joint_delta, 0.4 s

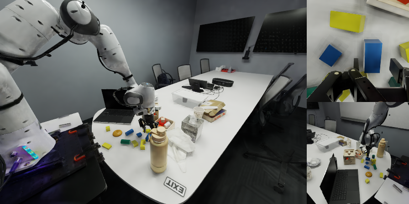R joints 13 50 -18 -117 41 160 110, 531 -97 61, -2 -1 -100, 49 -87 0, 54. Camera 189 -573 584, 57 69 -44, 77 -64 -1

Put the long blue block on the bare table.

R459557539542520532469499
